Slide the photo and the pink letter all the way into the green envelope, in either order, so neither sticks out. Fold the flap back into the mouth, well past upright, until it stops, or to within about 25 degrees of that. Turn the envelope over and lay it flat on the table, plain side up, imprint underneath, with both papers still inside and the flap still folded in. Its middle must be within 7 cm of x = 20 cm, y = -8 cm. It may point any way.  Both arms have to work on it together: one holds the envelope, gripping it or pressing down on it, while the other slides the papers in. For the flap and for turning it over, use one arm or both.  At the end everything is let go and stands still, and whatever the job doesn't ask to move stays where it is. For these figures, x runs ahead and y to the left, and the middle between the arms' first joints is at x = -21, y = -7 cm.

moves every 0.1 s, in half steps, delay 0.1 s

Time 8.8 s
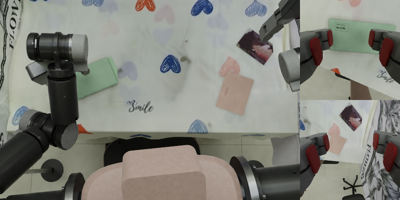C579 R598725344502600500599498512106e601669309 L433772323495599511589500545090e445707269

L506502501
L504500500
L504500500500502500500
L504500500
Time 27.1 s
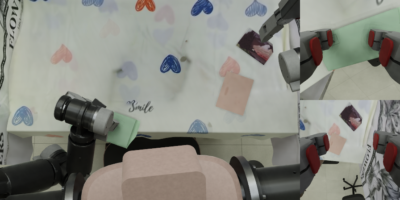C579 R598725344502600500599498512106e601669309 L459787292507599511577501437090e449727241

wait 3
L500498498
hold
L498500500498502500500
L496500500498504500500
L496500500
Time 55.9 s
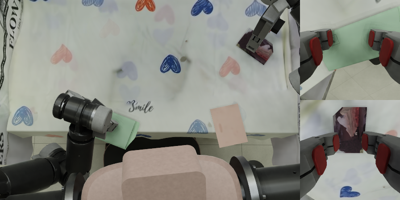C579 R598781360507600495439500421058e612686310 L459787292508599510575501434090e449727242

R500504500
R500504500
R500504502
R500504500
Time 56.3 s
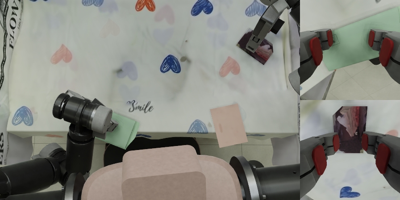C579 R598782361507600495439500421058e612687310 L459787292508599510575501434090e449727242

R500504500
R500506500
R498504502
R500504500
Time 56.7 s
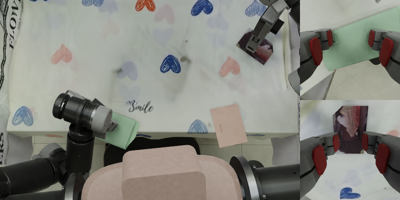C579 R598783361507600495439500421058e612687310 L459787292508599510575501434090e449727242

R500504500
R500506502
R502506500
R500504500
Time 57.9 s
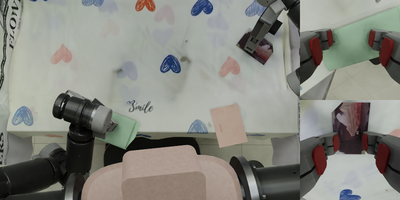C579 R598785361506600496439500421058e611688310 L459787292508599510575501434090e449727242

R500506502
R500506502
R500504500
R500504500
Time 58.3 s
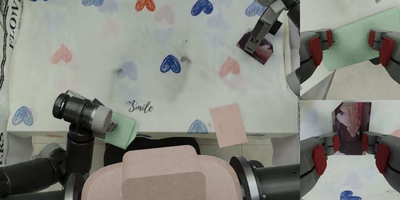C579 R598786362506600496439500421058e611688310 L459787292508599510575501434090e449727242

R500504500
R500504500
R500504500
R500504500
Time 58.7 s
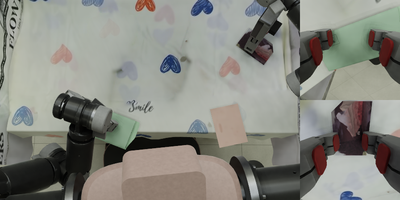C579 R598787362506600496439500421058e611688310 L459787292508599510575501434090e449727242

R500504500
R500504500
hold
R500504500
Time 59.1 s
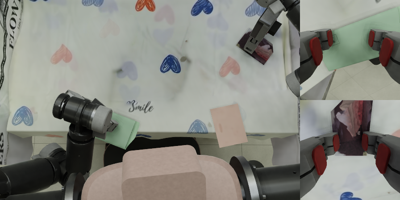C579 R598788362506600496439500421058e611688310 L459787292508599510575501434090e449727242

R500506500
hold
hold
R500502500
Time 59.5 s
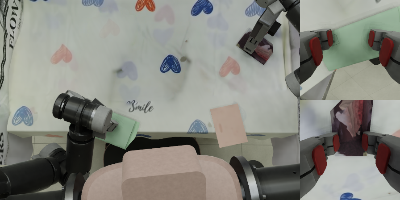C579 R598789362506600496439500421058e611689309 L459787292508599510575501434090e449727242

hold
R500502500
R500504500
hold
hold
R500504500
R500504500
R500500500
hold
R500500500
R500498500
R502496500
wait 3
R489500493
R479500486500502498500
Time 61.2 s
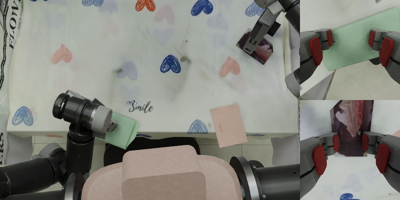C579 R597789361506600496439500421058e611690309 L459787292508599510575501434090e449727242

R478504483
R478504483500502500500
R483502486
R481502488500502500500
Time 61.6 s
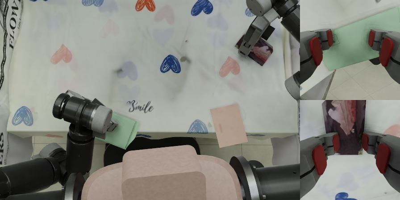C579 R592789358506600496437501422058e611693309 L459787292508599510575501434090e449727242

R480502484
R478500483500502500500
R478500483500504500500
R481502486
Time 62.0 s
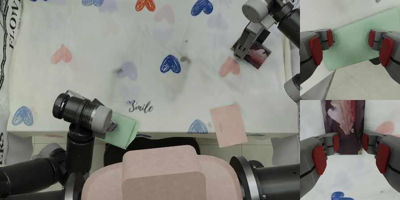C579 R588789355507600496435501424058e611695308 L459787292508599510575501434090e449727242

R481504486500502500500
R480502484
R478502483498502500500
R478502483
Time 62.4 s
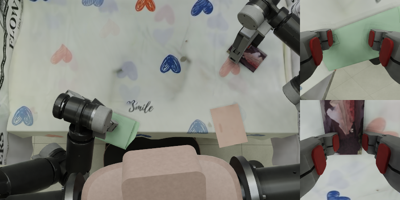C579 R584789352507600496433501425058e610697308 L459787292508599510575501434090e449727242

R481500486500502500500
R481500486
R478500483500502500500
R478500483500504502500
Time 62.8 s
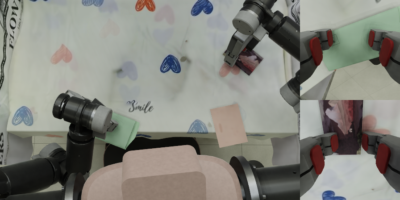C579 R579789348507600495432501426058e609699307 L459787292508599510575501434090e449727242

R478502483
R481502486e482514496
R481500486498502500500e480514496
R478502483
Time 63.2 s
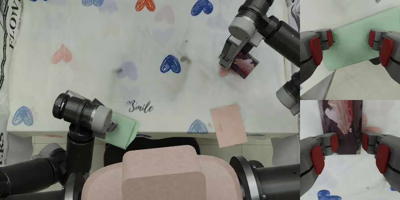C579 R575790345506600495431501428058e607701307 L459787292508599510575501434090e449727242

R476502483500502500500
R478500483500504500500
R482500484
R480502484500502500500
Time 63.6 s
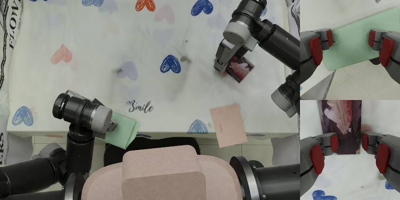C579 R570790342506600495429500430058e604703306 L459787292508599510575501434090e449727242

R478502483
R478500483500502500500
R478500483
R481500486500502500500
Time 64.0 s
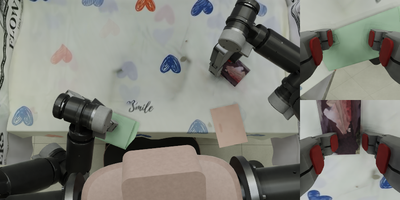C579 R566790338506600495428501431058e601705305 L459787292508599510575501434090e449727242

R481502486e479512494
R478502483500502500500e475514491
R474502483498504500500
R478500483
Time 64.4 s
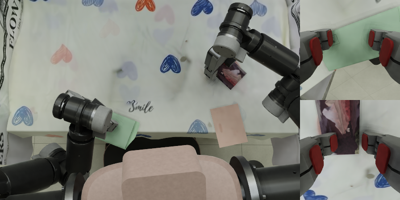C579 R562790335507600494426501433057e598707304 L459787292508599510575501434090e449727242

R481498486
R479500486500502500500
R478502483
R478502483500504500500
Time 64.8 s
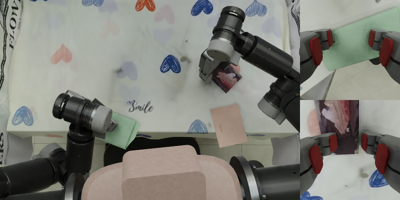C579 R557790332507600494425501434057e594708303 L459787292508599510575501434090e449727242

R478500483e477514489
R479500486e477514487
R478500483500502502500
R478500481
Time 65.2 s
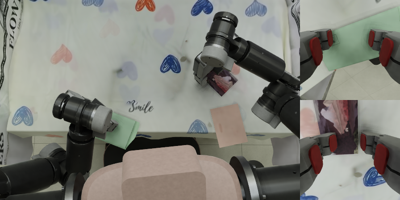C579 R553790329507600494423501436058e590709301 L459787292508599510575501434090e449727242

R478502481500502500500
R478502483498504500500
R479500486
R468502482e475504489
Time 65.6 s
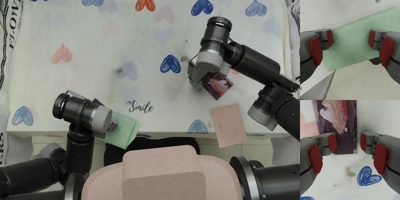C579 R549790325507600493422501437056e586710300 L459787292508599510575501434090e449727242

R474500483500502500500
R476500481
R478500483500504500500
R481500486
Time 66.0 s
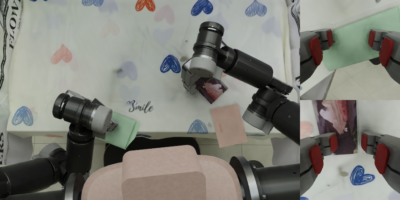C579 R543790322506600493421501439058e582711298 L459787292508599510575501434090e449727242

R481500486
R480502484500502500500
R478502483
R476500483500502500500
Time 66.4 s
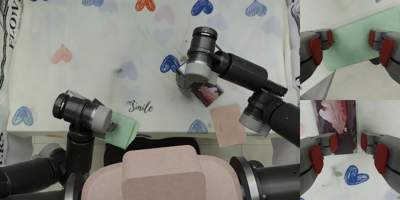C579 R539790319506600494420501441057e579711297 L459787292508599510575501434090e449727242

R479500486
R481500486498502500500
R481500486498504500500
R481500486
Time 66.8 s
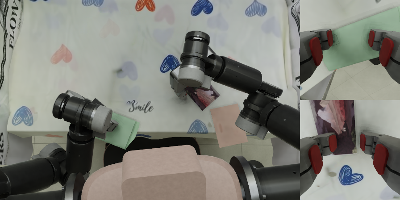C579 R535790316506600493418501443059e576711296 L459787292508599510575501434090e449727242

R483500486
R485500488500502500500
R487500491
R491500493
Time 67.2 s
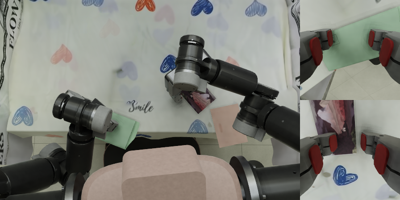C579 R532790313506600493418501443058e573710294 L459787292508599510575501434090e449727242

R491500493
R491500493500502500500
R491500493
R491500493
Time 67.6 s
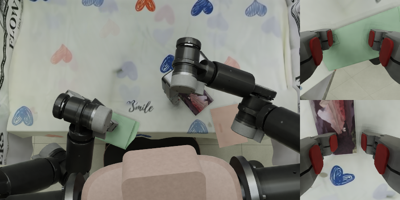C579 R530790312506600493417501444058e572710294 L459787292508599510575501434090e449727242

R492502495
R494502495
R494500495500502500500
R494500495e502494504
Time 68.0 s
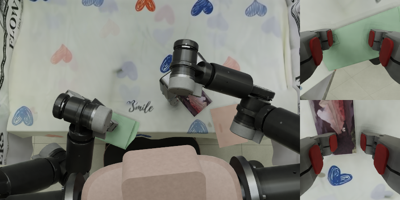C579 R528790311506600493417501444058e571710293 L459787292508599510575501434090e449727242

R494500495e503494506
R496500498
R496500498
R496500498
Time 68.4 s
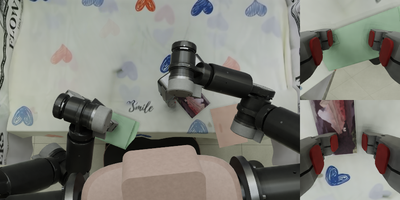C579 R527790310506600493417501444058e571709294 L459787292508599510575501434090e449727242

R496500498
R496500498500502500500
R496500498
R496500496
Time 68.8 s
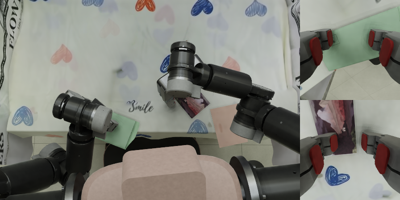C579 R526790310506600493416501445058e570709293 L459787292508599510575501434090e449727242

R496500496
R496502498
R496502498
hold
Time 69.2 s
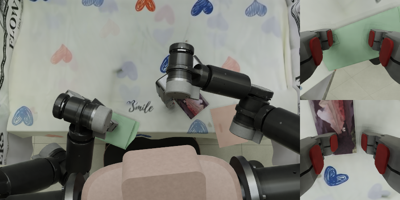C579 R526790309506600493416501445058e570709293 L459787292508599510575501434090e449727242

R496500498
hold
hold
hold
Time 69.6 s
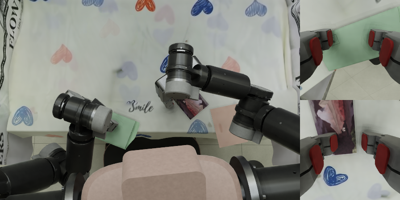C579 R525790309506600493416501445058e569709293 L459787292508599510575501434090e449727242

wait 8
R500484500
R500468500
R500480502
R498494502
hold
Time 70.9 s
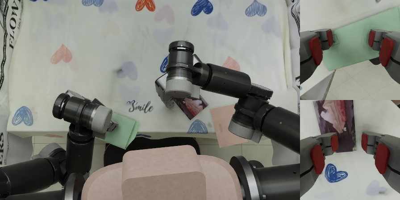C579 R525786308506600492416501445058e569707293 L459787292508599510575501434090e449727242

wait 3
R502502500
R504502500
R506500501500498500500
R506502503
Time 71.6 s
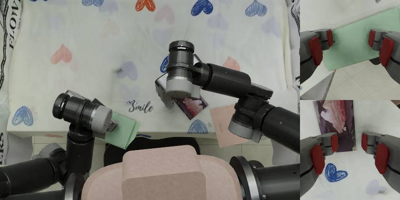C579 R526786309506600493417501445058e569707294 L459787292508599510575501434090e449727242

R504502502
R504502500500498500500
R504502500
R506502503
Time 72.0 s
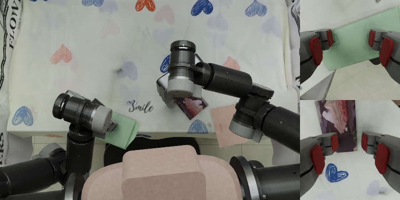C579 R526786309506600493417501444058e570708294 L459787292508599510575501434090e449727242

R506502503500498500500
R504500500
R504500500
R504502502500498500500
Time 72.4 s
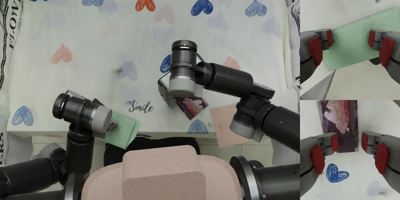C579 R527786309506600493418501443058e571708294 L459787292508599510575501434090e449727242

R504502500
R506502501
R506502503500498500500
R504502502
